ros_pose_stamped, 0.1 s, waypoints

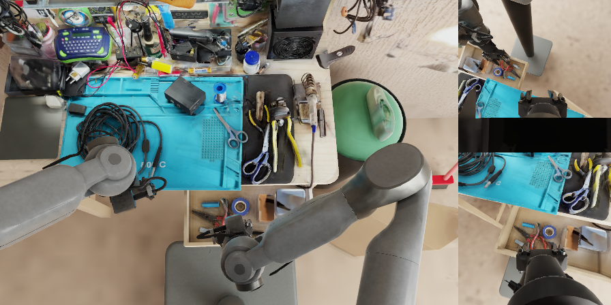R 290 1 -45, 33 9 -94, 26 -97 0, 66. L 339 231 103, -8 0 -100, -33 94 3, 60. Camera 180 7 1074, 28 -1 -96, -3 -100 0
right_pose: {position: {x: 0.2901, y: 0.0010, z: -0.0449}, orientation: {x: -0.976, y: -0.128, z: -0.173, w: 0.025}}
right_gripper: {position: 0.0660}
left_pose: {position: {x: 0.3391, y: 0.2309, z: 0.1026}, orientation: {x: 0.166, y: -0.985, z: -0.007, w: 0.039}}
left_gripper: {position: 0.0603}

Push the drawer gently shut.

right_pose: {position: {x: 0.2877, y: -0.0025, z: -0.0076}, orientation: {x: -0.977, y: -0.123, z: -0.172, w: 0.025}}
right_gripper: {position: 0.0260}
left_pose: {position: {x: 0.3393, y: 0.2308, z: 0.1026}, orientation: {x: 0.164, y: -0.986, z: -0.006, w: 0.038}}
left_gripper: {position: 0.0610}
